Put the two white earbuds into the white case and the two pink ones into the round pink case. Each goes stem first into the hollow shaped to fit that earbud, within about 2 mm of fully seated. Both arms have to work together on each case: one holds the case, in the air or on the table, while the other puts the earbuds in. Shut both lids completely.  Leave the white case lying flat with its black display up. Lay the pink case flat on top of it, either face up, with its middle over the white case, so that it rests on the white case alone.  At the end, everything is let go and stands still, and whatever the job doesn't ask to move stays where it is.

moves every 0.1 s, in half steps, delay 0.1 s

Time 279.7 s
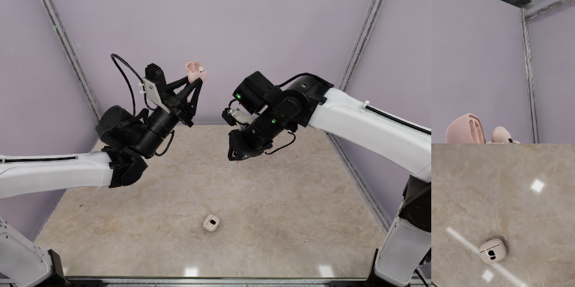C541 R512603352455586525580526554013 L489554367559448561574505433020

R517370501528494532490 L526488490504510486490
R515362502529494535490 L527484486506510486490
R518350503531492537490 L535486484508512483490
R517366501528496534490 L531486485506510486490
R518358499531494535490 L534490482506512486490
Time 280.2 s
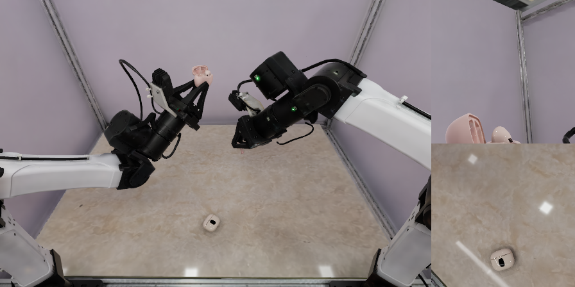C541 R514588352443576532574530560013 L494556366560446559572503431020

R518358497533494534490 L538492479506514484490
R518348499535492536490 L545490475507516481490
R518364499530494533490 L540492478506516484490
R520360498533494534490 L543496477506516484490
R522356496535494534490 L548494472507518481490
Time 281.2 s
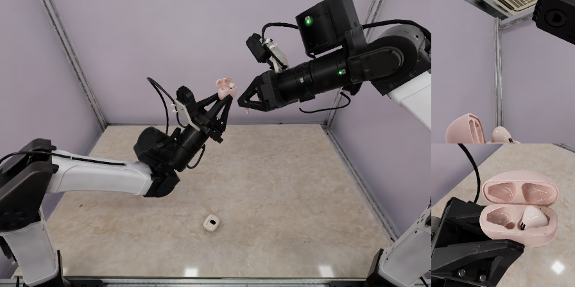C541 R515559352426553542562529572013 L506562362561440552564498423020

R511384501530494527490 L530488473507514488490
R502408508524494520490 L523494479506512492490
R494436514519496515490 L516492483506510492490
R489444520516498514490 L514490484506510492490
R490460517512500511490 L517492485505510495490
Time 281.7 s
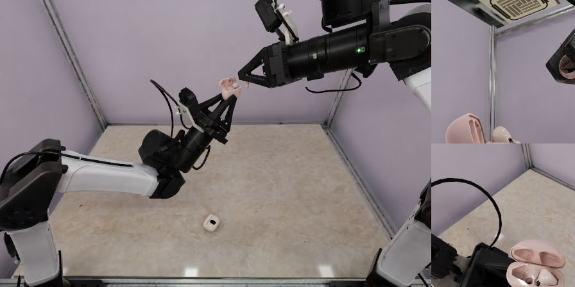C541 R514547353420541544557527578013 L508561360560437549562497421020

R488458518512500511490 L517494487505510495490
R490458515512500513490 L517496487503508497490
R494460514512502513490 L512498490501506498490
R498466509512502511490 L504498493
R500470508512502511490 L499496498
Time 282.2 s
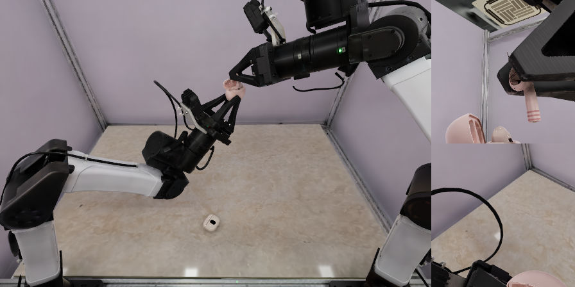C541 R510548356420541544557527578013 L511560359560435546558497419020

R500480506512502511490 L498498501
R503480503512502511490 L499498502
R512466497514502513490
R516460489512500513490 L496494501
R516462489512500513490 L496492499
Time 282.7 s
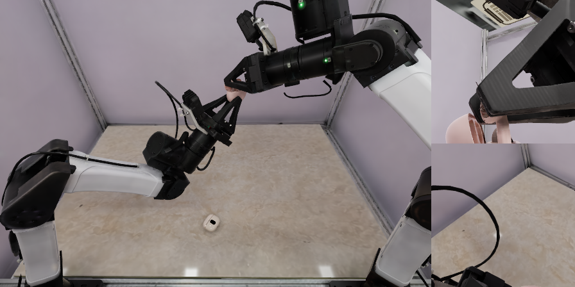C541 R508553359421542544557527578013 L511561359561435546558497419020

R514468490512500513490 L496492499
R514466490512500511490 L496492499
R514466490509500510490 L496492499
R514466490509500508490 L496494499
R514468490509500508490 L496492499
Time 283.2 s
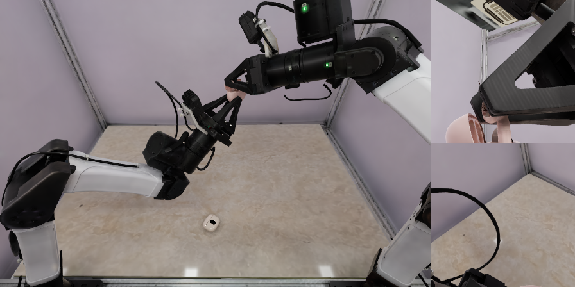C541 R508553359420539545557526578013 L511561359561435546558497419020

R514468490509500508490 L496492499
R514466490508500506490 L496494499
R512468490506500507490 L496494499
R512470490506500507490 L496494499
R512470490506500507490 L496494501
R510472493505500505490 L496496501
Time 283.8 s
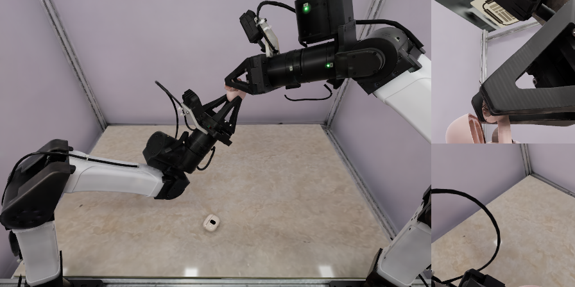C541 R509552358419537546556526578013 L511560358561435545557497418020

R507478496504500505490 L495498504
R504484499 L495502505
L495502505
R497504503 L497502503
R495508505
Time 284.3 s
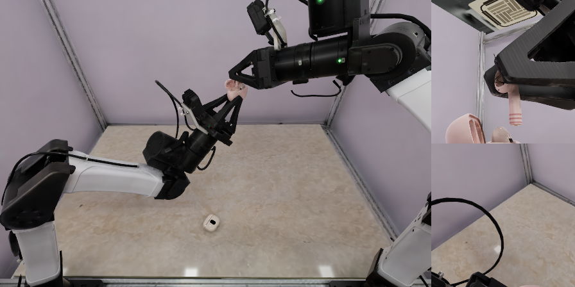C541 R510548357418534547556525579013 L511560358561434545557497418020

R495508505
R495508505 L500504500
R497508505 L501506502
R497506505 L502506501
R497508505 L502508501
R497508505 L502508499
R497506505 L502506501
R497506505 L502508501
R495506504 L502506501
R497506503 L502506501
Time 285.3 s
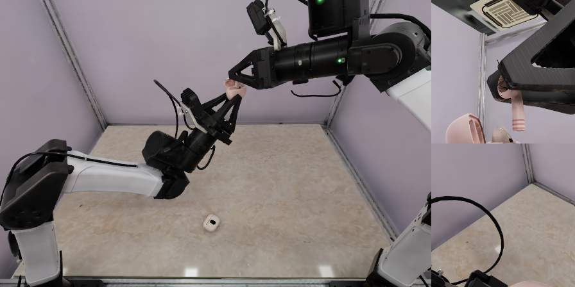C541 R510548357418534546555525579013 L511559358560434545557497418020

R498504501 L502506501
L502506501
L502504499
hold
R499500502
R497500503
R495500505502498499490
R493498506
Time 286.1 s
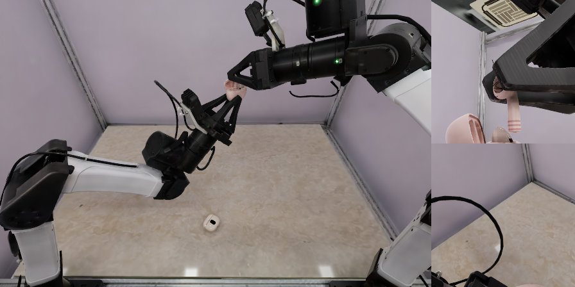C541 R509549357418535546555525579013 L511560358560434545557497418020

R493496506
R493492504505496503490
R498490501505496503490
R500490500505498503490
R500492500
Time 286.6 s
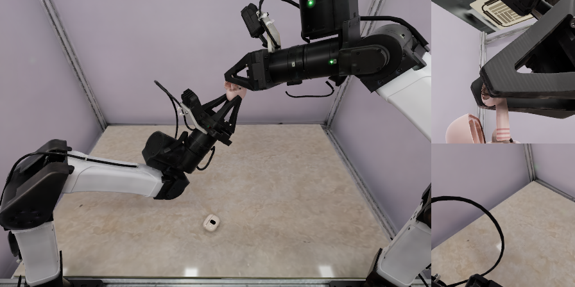C541 R508549358418535545554526580013 L511560358560434545557497418020

R500492500
R500494500
R502496499
hold
hold
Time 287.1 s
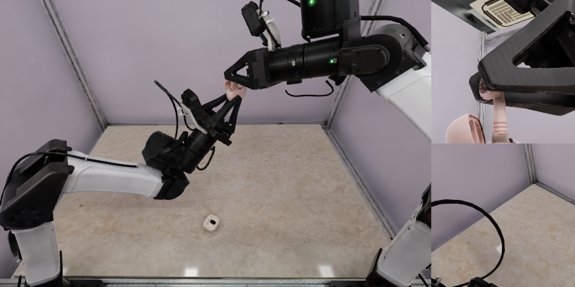C541 R508549358417534545554525580013 L511560358560434545557497418020

hold
hold
hold
hold
R503500497
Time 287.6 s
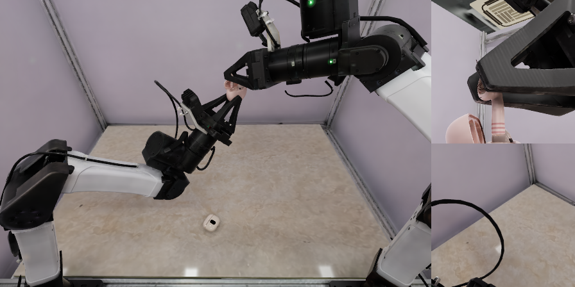C541 R508549358417534545554525580013 L511560358561434545557497418020

R505500496
R505500496
R505500496
R503500497
R501504498
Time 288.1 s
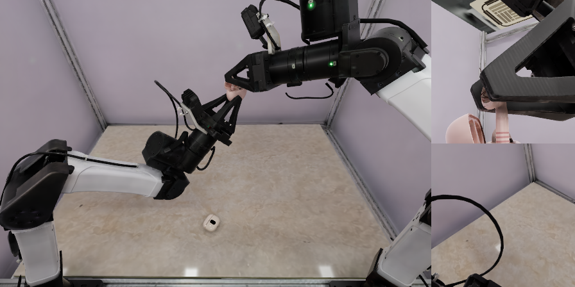C541 R508550358418535545554525580013 L511560358561435545557497418020

R500504500
hold
hold
R500494500
R501494498
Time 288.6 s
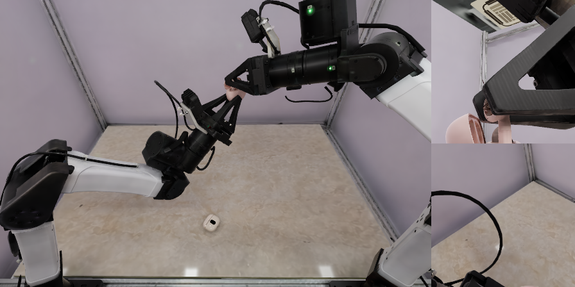C541 R508552358418534545554525580013 L511560358560435546558496418020

R501496498
hold
hold
hold
hold
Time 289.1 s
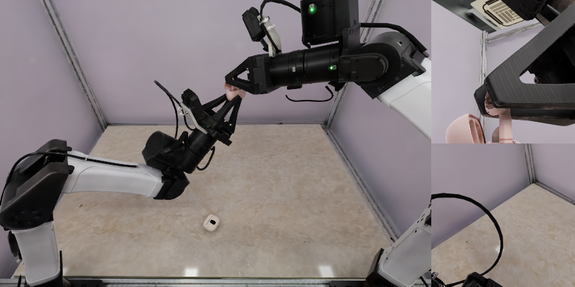C541 R508551358417534545554525581013 L511560358560435546558496418020

R500502500
hold
R500504500
R501506502
R504504501
R508502500
R512500499
R514500498
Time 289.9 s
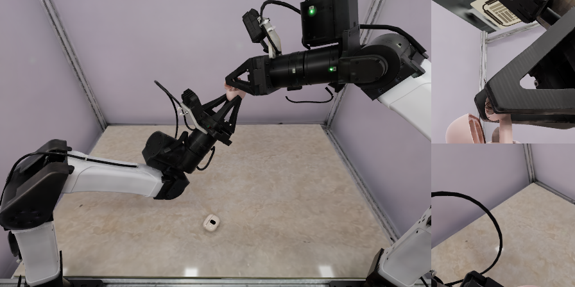C541 R509552358417534545554525580013 L511560358560435546558496418020

R513500496
R512502497
R507504496
R505506495
R503506495
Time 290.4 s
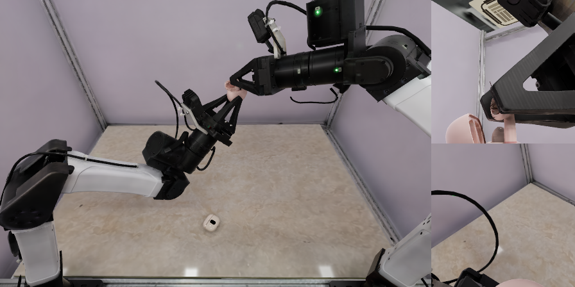C541 R511552358418533546555525580013 L511560358561435545557497418020

R503508495
R501510496
R501512496
R498514494
R494518493
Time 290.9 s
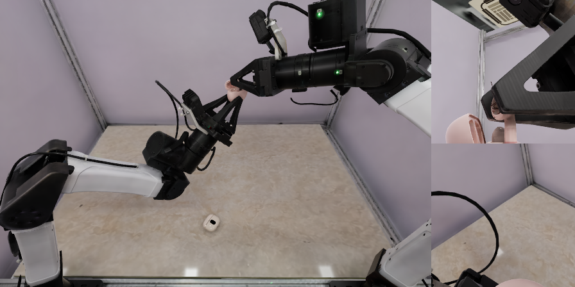C541 R511552358417532546554525580013 L511560357561435545557497418020

R491520492497496497490
R490524494496498495490
R488520495496498495490
R486514496
R488510495
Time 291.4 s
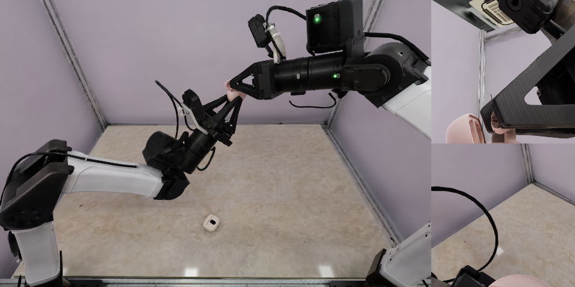C541 R511553358417532546554525580013 L511560358561435545557497418020

R488510495
R488510495
R489510497
R488510495
R491510496
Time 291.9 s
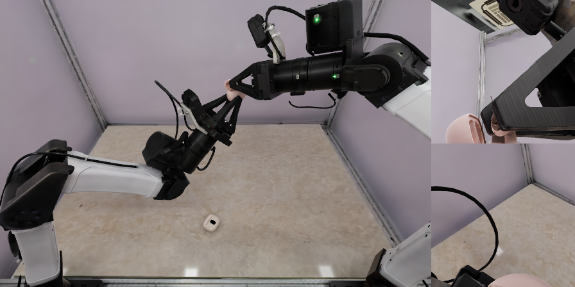C541 R510553358417532546554524580013 L511560357560434545557497418020

R491510498
R494508500
R494508500 L502502501
R496506499 L502502501
R495508497
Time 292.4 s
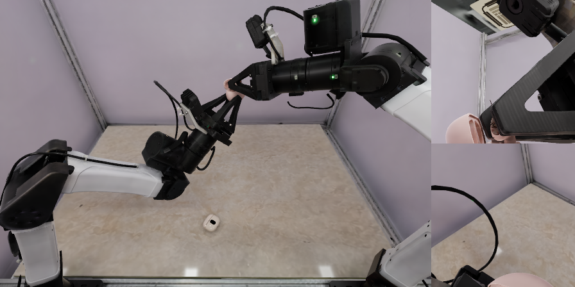C541 R510554358418533546555524580013 L511560357560434545558496418020

R497508497 L502504501
R497506497 L502502501
R497506497 L502502501
R497506497
R497506497
R497506497
R498506499 L502504501
R498506499 L502502501
R498506499
R498506499
R498506499
R498504499
R499504498
R498504499
R500504500
R504504501
R507504502
R507504504
R507504502
R507502502
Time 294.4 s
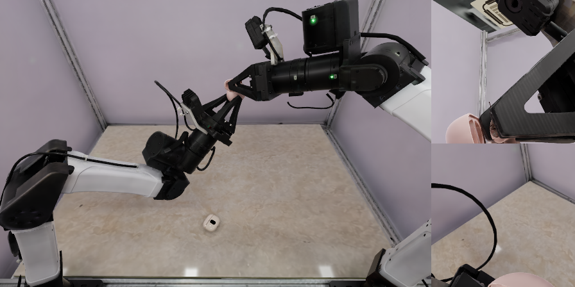C541 R510554358418534546555524580013 L511560358561435546558496418020

R504500501
R504500501
R504500501
R504500501
R504500501
hold
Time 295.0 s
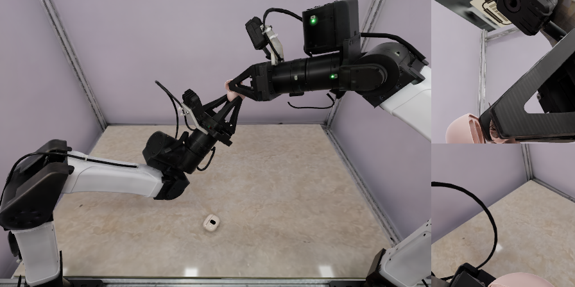C541 R510555358418534545554524580013 L511560358561435546558496418020

L498496499
R502496499 L497496497
R502496499 L497496497
R502496499 L497496497
R502496499 L497496497
R502496499 L497496497
R502496499 L497496497
R502496499 L497496497
R502496499 L497496497
R502496499 L497496497
R502496499 L497496497
L497496497
L498496499
L498496499
L496498499
L498498499
hold
R502498501500502500514
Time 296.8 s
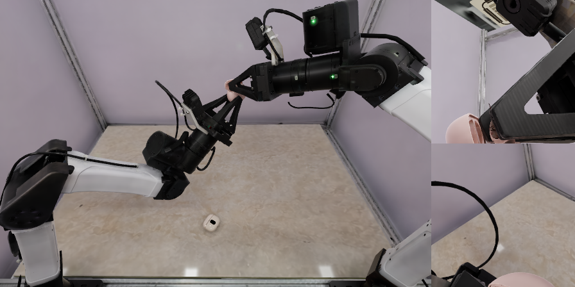C541 R510555358417534545554525581013 L511560358561435546558497418020

R502498501500502500508 L498498501
R502500501500502500507 L496498501
R507502509
R507502509
R507502509
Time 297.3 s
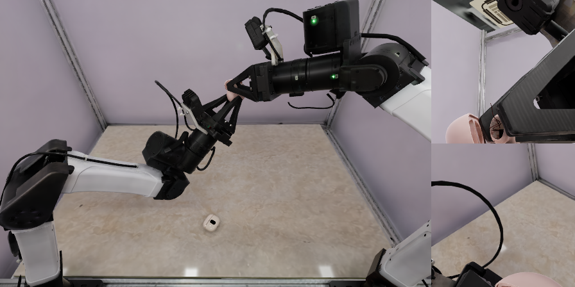C541 R509554357416533543552525582021 L511560358561435545557497418020

R506502507
R506492507
R508480506
R510470506
R509462510
R512464507504500499500 L504512501497502505490
R517464501506498498500 L509522502494506510490
R513486494513486494500 L502538491488518518490
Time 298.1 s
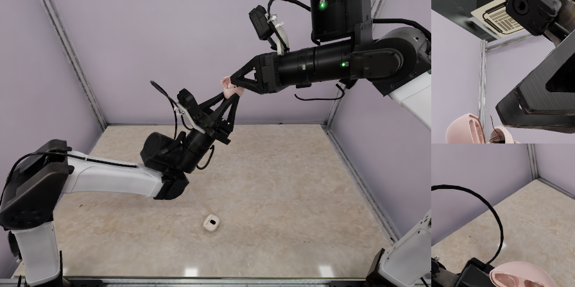C541 R512550356417535543553525581021 L510558357558432544557496418020

R504502491522474490500 L492552479482530524490
R492522486527462486500 L484558467479542527490
R486532481532454487500 L483554461474548526490
R485534475533450491487 L488560458470552527490
R484528471536446496487 L495576460467552530490
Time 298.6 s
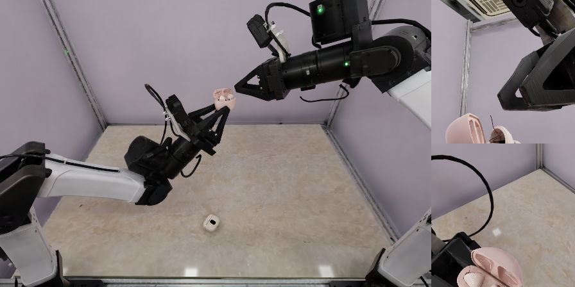C541 R513558355416543533542514590016 L503565352571441538543493410020

R484516471541444505493 L497586461464554533490
R482508472544444510500 L497590461462554534490
R478512475546444516500 L495590462460554534490
R477514477545442520500 L493588460459552532490
R476520480546442524500 L492590459459552532490
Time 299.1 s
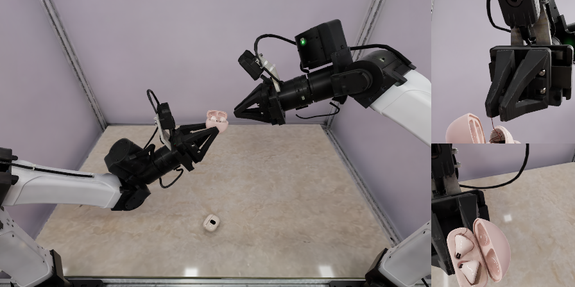C541 R512569352412545516519502598007 L499574346585455527521482404020

R474522482545442527500 L490592457459552532490
R474528480546442531500 L490594457457554533490
R473530477545440533500 L489592455457554533490
R471540477543440535500 L489590453457554533490
R471544479543442534500 L486590450459552532490
